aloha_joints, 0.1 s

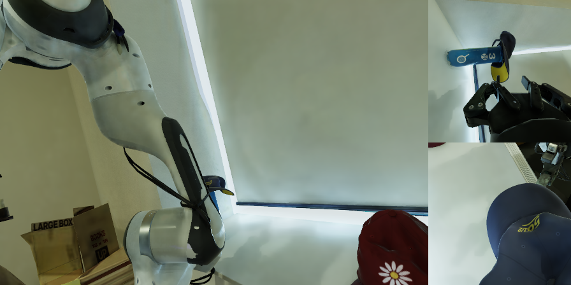R joints -25 31 13 -149 145 80 -91, 576 48 194, 90 35 26, -21 -17 96, 62. Camera 45 -457 344, 79 61 2, 59 -76 -25
[-0.440, 0.536, 0.232, -2.597, 2.531, 1.400, -1.589, 0.70]

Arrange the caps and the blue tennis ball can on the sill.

[-0.444, 0.564, 0.210, -2.608, 2.488, 1.332, -1.622, 0.70]
